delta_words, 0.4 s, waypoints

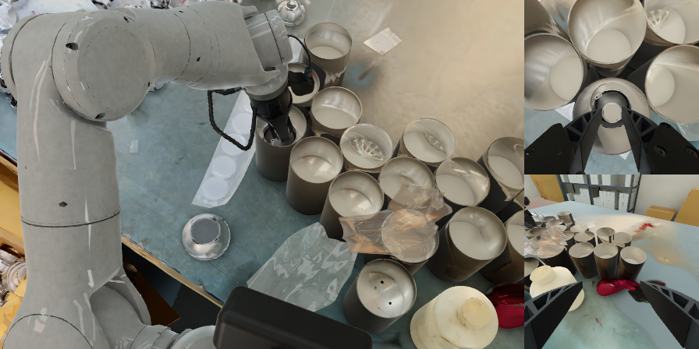R 487 743 89, 0 58 81, 100 -1 1, 89. L 33 847 508, 18 98 5, 30 0 -96, 37. Camera 989, 0 90 44, 100 0 0

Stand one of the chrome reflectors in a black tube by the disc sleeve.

L right 1 down 8 away 1 tipaway 0 close 5
